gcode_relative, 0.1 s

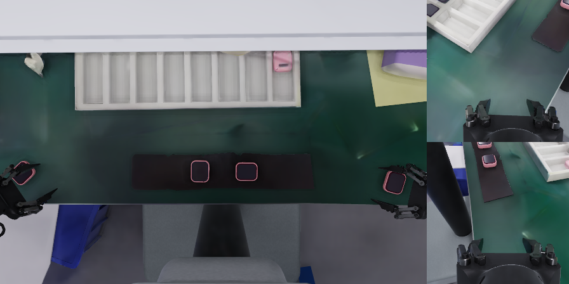R 160 -346 52, 13 60 -79, 98 -21 0, 72. L 178 391 58, 27 -39 -88, -84 -55 -1, 67. Camera 301 -2 967, -5 2 -100, -1 -100 -2

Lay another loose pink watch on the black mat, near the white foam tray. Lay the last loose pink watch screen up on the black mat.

T1 G91 G1 X-1.2 Y-4.7 Z-0.7 A0.0 B0.0 C0.0 S72.6
T2 G91 G1 X-0.4 Y6.2 Z0.0 A0.1 B0.1 C0.7 S66.9
